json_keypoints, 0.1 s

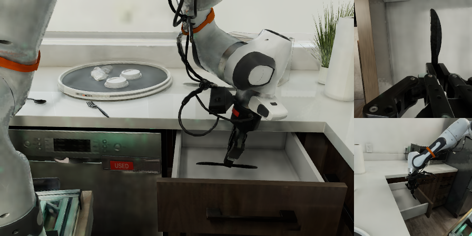R 257 -466 200, 6 26 -97, 97 -26 -1, 9. Camera -494 -238 667, 91 -11 -40, -12 -99 0
{"arm": {"points": [250.5, -496.9, 316.1, 243.6, -462.6, 200.4, 271.4, -470.0, 200.1]}}

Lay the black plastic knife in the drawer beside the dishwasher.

{"arm": {"points": [248.8, -496.5, 282.4, 246.4, -463.5, 166.6, 265.9, -468.1, 166.6]}}
